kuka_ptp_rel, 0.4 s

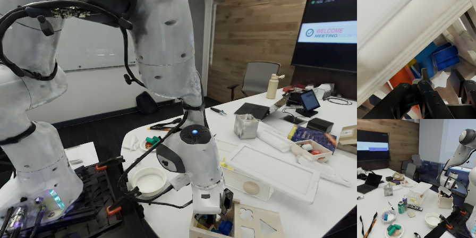R joints -47 40 18 -138 36 195 16, 415 -279 98, 24 -9 -97, 97 4 24, 35. Camera 124 -517 628, 47 77 -43, 85 -52 -1

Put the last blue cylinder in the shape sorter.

PTP_REL {A1 1.82, A2 -8.22, A3 -1.27, A4 -3.83, A5 0.04, A6 -5.80, A7 -0.39}
GRIP(35.1)
